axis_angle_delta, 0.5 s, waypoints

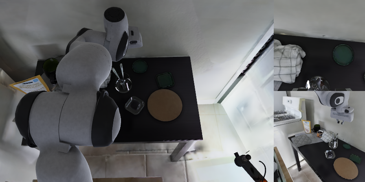R 639 -89 272, 20 1 -98, 13 -99 2, 26. Camera 13 -170 1126, 44 0 -90, 0 -100 0

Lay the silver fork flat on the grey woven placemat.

position: 0.2 -1.4 -4.5; rotation: 0.45 0.23 0.86 21.6; gripper: 3.0
